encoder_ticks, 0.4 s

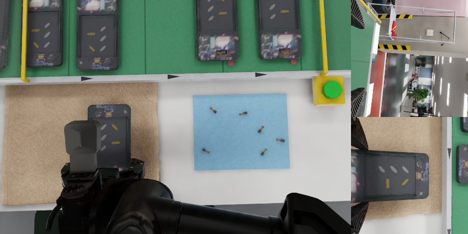R joints -49 -38 82 -120 -117 10 -86, 350 -50 47, 34 0 -94, 0 -100 0, 86. L joints 21 19 8 -112 25 -2 5, 497 362 165, 100 9 -4, 9 -99 8, 95. Camera 341 -201 840, 12 2 -99, -2 -100 -3
1491,1613,2978,683,711,2157,1074,86,2291,2268,2134,778,2327,2020,2109,95

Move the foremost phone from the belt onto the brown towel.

1468,1617,3039,700,722,2120,1109,70,2291,2268,2134,778,2327,2020,2109,95
